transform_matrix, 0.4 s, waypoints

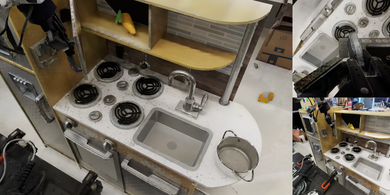R 566 100 413, 22 -20 -96, 68 73 0, 19. Camera 220 -361 832, 56 34 -76, 52 -85 0
matrix: -0.699 0.682 0.215 0.566 0.651 0.732 -0.201 0.100 -0.294 -0.001 -0.956 0.413; gripper: 0.019

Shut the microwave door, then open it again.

matrix: -0.606 0.774 0.183 0.531 0.741 0.633 -0.225 0.156 -0.290 -0.001 -0.957 0.413; gripper: 0.000
